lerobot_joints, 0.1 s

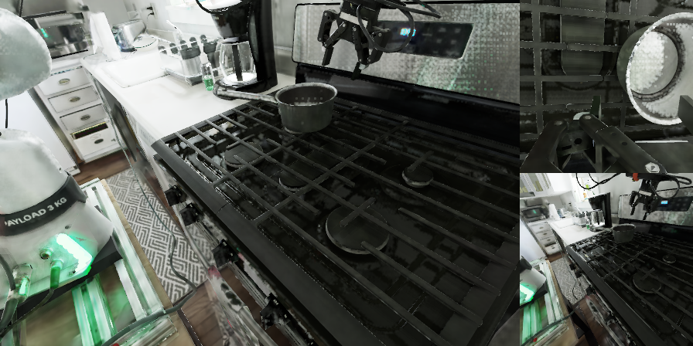R joints -73 54 75 -95 -39 104 5, 609 -136 182, -7 25 -97, -6 97 26, 75. Camera 114 -512 377, 44 67 -60, 78 -62 -13
{"j1.pos": -73.4, "j2.pos": 53.9, "j3.pos": 75.2, "j4.pos": -95.3, "j5.pos": -38.6, "j6.pos": 103.6, "j7.pos": 4.8, "grip.pos": 86}

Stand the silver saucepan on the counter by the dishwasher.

{"j1.pos": -74.7, "j2.pos": 55.7, "j3.pos": 73.0, "j4.pos": -100.6, "j5.pos": -41.4, "j6.pos": 108.9, "j7.pos": 5.9, "grip.pos": 41}
